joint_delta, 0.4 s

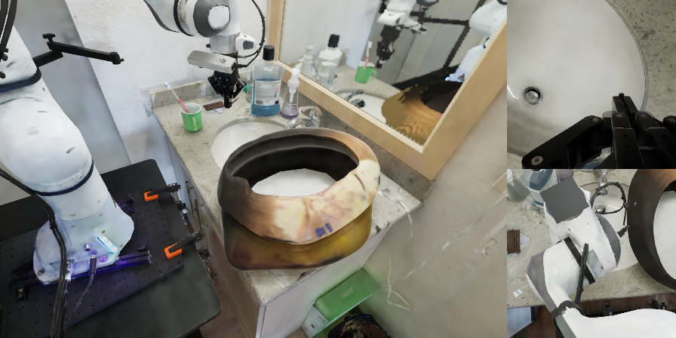R joints 14 -1 8 -136 -2 133 -9, 460 178 145, 0 -3 -100, -51 86 -2, 5. Camera 128 -498 565, 40 60 -69, 85 -52 3

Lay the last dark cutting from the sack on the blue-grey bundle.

R537587526561501529663496
